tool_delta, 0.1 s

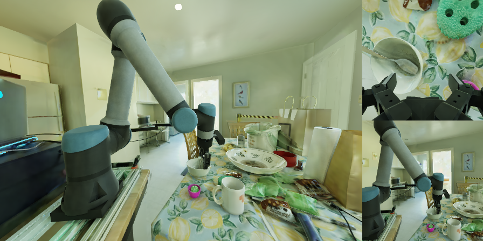R 106 267 573, -1 95 31, 5 31 -95, 85. Camera 388, 0 9 100, 100 3 0

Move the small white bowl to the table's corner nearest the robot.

R496498505500499499500
